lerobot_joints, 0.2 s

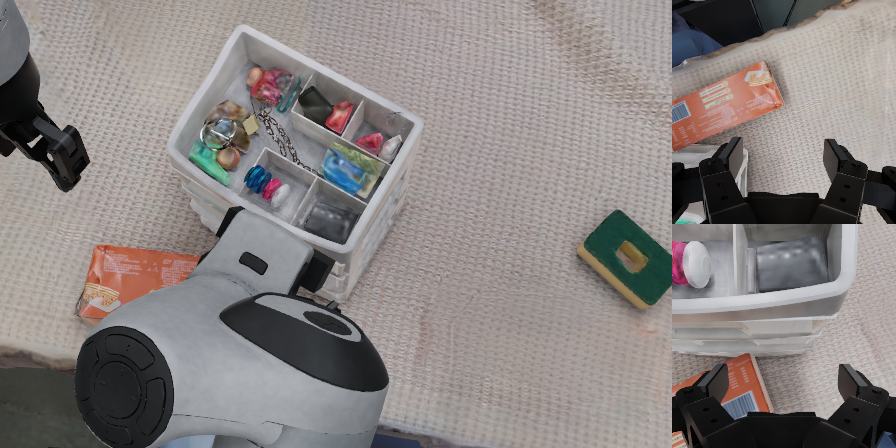R joints 7 -17 54 -157 -24 149 57, 266 65 159, 42 -15 -89, -36 -93 -1, 85. L joints -18 -35 25 -154 18 114 149, 323 309 252, -12 4 -99, 35 94 -1, 62. Camera 108 -8 854, 32 6 -95, 17 -98 0
{"right_j1.pos": 6.7, "right_j2.pos": -17.4, "right_j3.pos": 54.5, "right_j4.pos": -157.0, "right_j5.pos": -24.1, "right_j6.pos": 148.9, "right_j7.pos": 56.7, "right_grip.pos": 100, "left_j1.pos": -18.0, "left_j2.pos": -34.9, "left_j3.pos": 25.1, "left_j4.pos": -154.3, "left_j5.pos": 18.3, "left_j6.pos": 113.5, "left_j7.pos": 149.2, "left_grip.pos": 73}

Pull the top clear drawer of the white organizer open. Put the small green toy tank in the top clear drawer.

{"right_j1.pos": 8.9, "right_j2.pos": -18.7, "right_j3.pos": 53.7, "right_j4.pos": -157.1, "right_j5.pos": -22.0, "right_j6.pos": 147.8, "right_j7.pos": 55.8, "right_grip.pos": 100, "left_j1.pos": -17.8, "left_j2.pos": -34.8, "left_j3.pos": 24.9, "left_j4.pos": -154.2, "left_j5.pos": 18.3, "left_j6.pos": 113.5, "left_j7.pos": 149.1, "left_grip.pos": 73}
